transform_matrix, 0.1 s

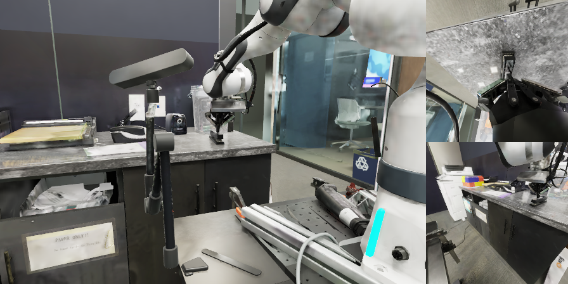R 871 6 60, 42 -4 -91, 10 99 0, 0. Camera -247 384 246, 93 -30 -20, -30 -95 0
matrix: -0.902 0.101 0.421 0.871 0.091 0.995 -0.045 0.006 -0.423 -0.002 -0.906 0.060; gripper: 0.000

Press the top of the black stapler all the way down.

matrix: -0.905 0.104 0.413 0.868 0.093 0.995 -0.047 0.006 -0.416 -0.004 -0.909 0.058
